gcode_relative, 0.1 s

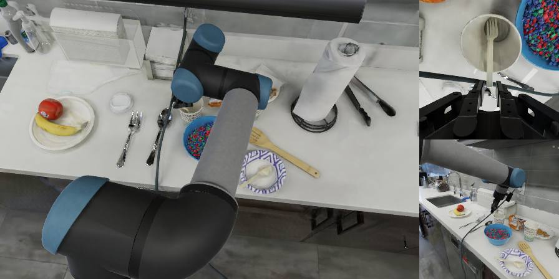R 693 27 155, 1 37 -93, -95 -29 -12, 18. Camera 142 -74 950, 46 0 -89, 0 -100 0

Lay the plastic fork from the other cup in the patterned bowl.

G91 G1 X0.0 Y0.0 Z0.5 A0.0 B0.0 C0.0 S12.0
